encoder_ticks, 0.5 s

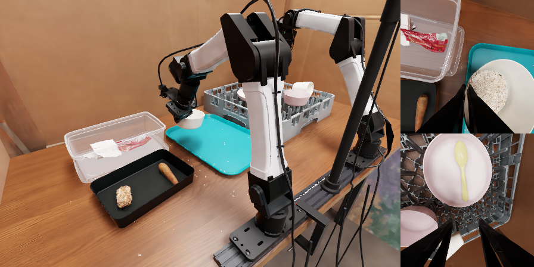R joints -7 123 131 -81 0 -86, 475 -305 220, 31 -4 -95, 94 -16 31, 42. L joints -3 105 79 -35 -4 -17, 455 238 128, 48 4 -88, 22 -97 8, 6. Camera -173 564 475, 72 -49 -50, -57 -82 -1
1971,3452,3539,1128,2046,1069,42,2010,3244,2943,1655,2002,1857,6

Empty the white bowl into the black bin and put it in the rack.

1883,3329,3391,1165,2040,1084,58,2089,3108,2804,1600,2041,2052,0
